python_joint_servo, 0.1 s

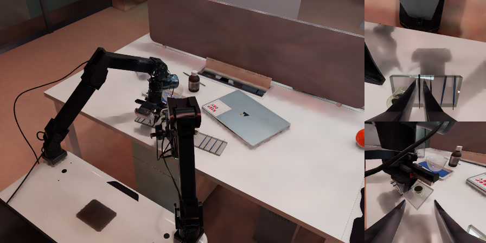R joints 39 118 42 60 -9 -3, 358 29 48, 63 72 -28, 75 -66 0, 58. L joints -24 133 111 -77 7 148, 357 107 25, -23 -3 -97, -13 99 0, 14. Camera -508 -617 940, 65 43 -63, 56 -83 0
right.servo_j([0.686, 2.060, 0.741, 1.047, -0.150, -0.050])
right.gripper.move(0.058)
left.servo_j([-0.425, 2.328, 1.943, -1.353, 0.116, 2.575])
left.gripper.move(0.014)

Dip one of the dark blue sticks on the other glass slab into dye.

left.servo_j([-0.427, 2.341, 1.932, -1.345, 0.128, 2.580])
left.gripper.move(0.012)
